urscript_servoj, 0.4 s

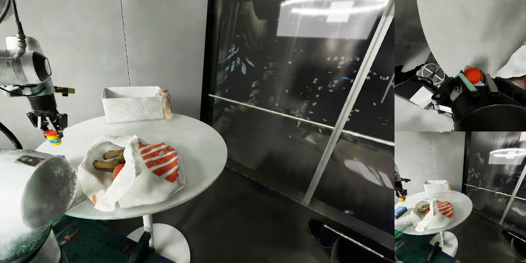R joints 22 3 30 -131 -2 135 -145, 323 411 118, 0 0 -100, 32 -95 0, 51. Camera -60 -342 488, 84 32 -44, 38 -92 6
servoj([0.3859, 0.0533, 0.5197, -2.2896, -0.0350, 2.3596, -2.5372])
rq_move(107)

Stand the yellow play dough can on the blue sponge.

servoj([0.3764, 0.0349, 0.5248, -2.3195, -0.0124, 2.3712, -2.5673])
rq_move(224)
